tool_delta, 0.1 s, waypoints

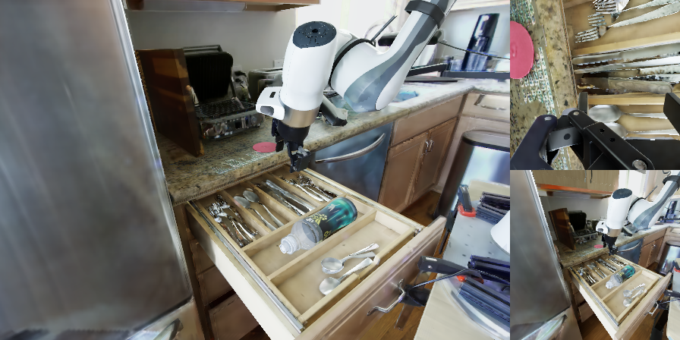R 72 297 625, -6 88 48, 39 46 -80, 74. Camera 340, -2 46 89, 100 4 0

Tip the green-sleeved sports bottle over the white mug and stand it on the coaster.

R501559488476494491504
